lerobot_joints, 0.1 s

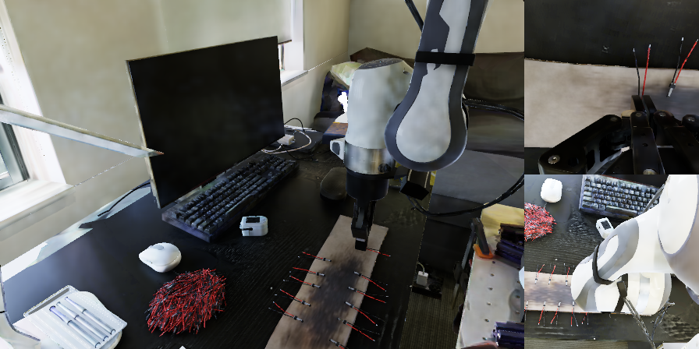R joints -1 8 4 -168 -1 176 -3, 325 21 53, 0 1 -100, -15 99 1, 4. Camera 158 611 497, 50 -75 -44, -84 -54 -5
{"j1.pos": -0.9, "j2.pos": 7.8, "j3.pos": 3.9, "j4.pos": -167.6, "j5.pos": -1.2, "j6.pos": 176.2, "j7.pos": -3.3, "grip.pos": 5}

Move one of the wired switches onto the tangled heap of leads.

{"j1.pos": -1.0, "j2.pos": 7.4, "j3.pos": 4.1, "j4.pos": -167.9, "j5.pos": -1.2, "j6.pos": 176.3, "j7.pos": -3.5, "grip.pos": 0}
